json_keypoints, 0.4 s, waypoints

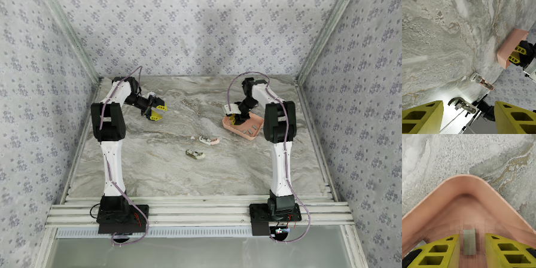R 440 -170 27, -9 44 -89, 96 27 3, 22. L 448 173 87, -10 -81 -57, 35 -57 75, 45. Camera -172 -6 948, 50 0 -86, -1 -100 0
{"right": {"points": [451.2, -222.6, 134.0, 419.8, -175.4, 26.2, 460.1, -164.0, 27.6]}, "left": {"points": [459.8, 270.4, 155.4, 459.3, 154.3, 111.0, 436.6, 191.0, 62.6]}}

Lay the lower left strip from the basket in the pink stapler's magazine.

{"right": {"points": [451.5, -222.8, 122.8, 418.1, -177.3, 14.8, 458.6, -165.9, 15.3]}, "left": {"points": [459.9, 270.4, 155.4, 459.4, 154.2, 111.3, 436.5, 191.0, 62.7]}}
